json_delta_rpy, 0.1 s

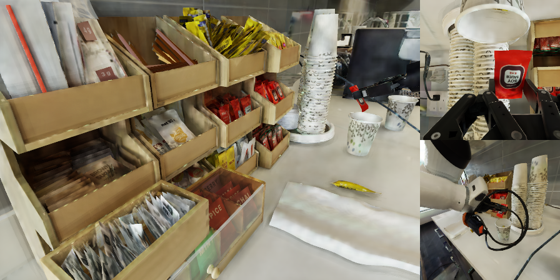R 508 -307 186, 89 -13 -44, 14 99 -1, 44. Camera 410 501 375, 56 -71 -42, -79 -61 -2

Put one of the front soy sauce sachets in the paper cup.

{"arm": {"position": {"x": -1.5, "y": -2.3, "z": -0.7}, "rotation": {"roll": 0.1, "pitch": 0.0, "yaw": -0.2}, "grip": 0.50}}
